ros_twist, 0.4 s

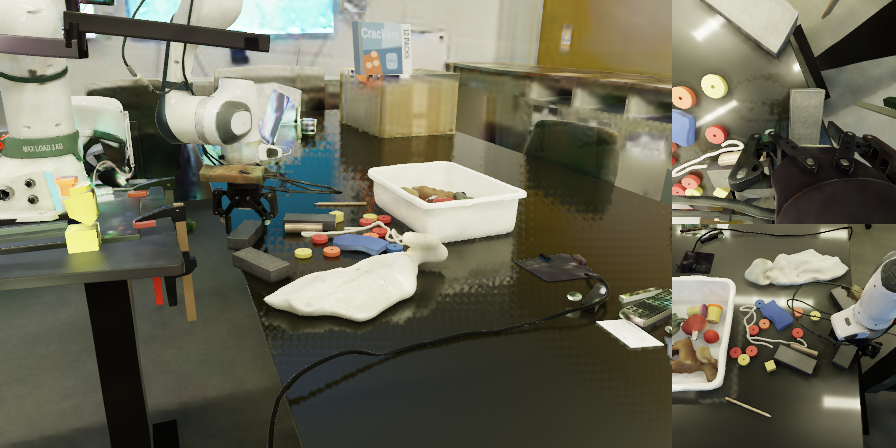R 372 66 19, 0 -1 -100, -88 47 0, 82. Camera 195 -1127 463, 30 90 -33, 95 -31 0

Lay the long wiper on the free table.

twist: {linear: {x: 0.000, y: -0.002, z: -0.003}, angular: {x: -0.01, y: 0.01, z: 0.00}}
gripper: {position: 0.079}
